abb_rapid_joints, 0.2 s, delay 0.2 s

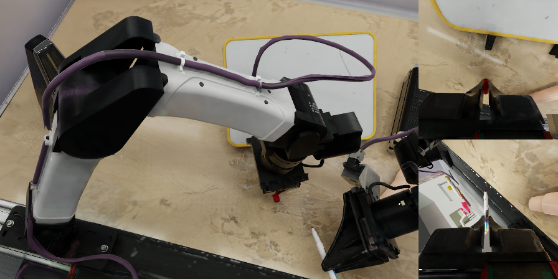R joints 20 70 30 -53 -49 5, 58 -146 89, -31 69 -65, 10 -66 -74, 9. L joints -65 117 84 -54 -17 -90, 182 -39 37, 27 9 -96, 43 -90 4, 10. Camera -137 4 696, 50 12 -86, 25 -97 1
T_ROB_R: MoveAbsJ [20.2,69.8,29.9,-53.3,-49.4,4.9], vmax, fine, tool0;
T_ROB_R: g_MoveTo 8.8;
T_ROB_L: MoveAbsJ [-64.5,117.1,84.2,-54.4,-16.7,-89.6], vmax, fine, tool0;
T_ROB_L: g_MoveTo 10.3;

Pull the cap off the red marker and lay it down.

T_ROB_R: g_MoveTo 0.0;
T_ROB_L: MoveAbsJ [-63.8,120.2,84.1,-54.3,-15.5,-88.9], vmax, fine, tool0;
T_ROB_L: g_MoveTo 0.0;
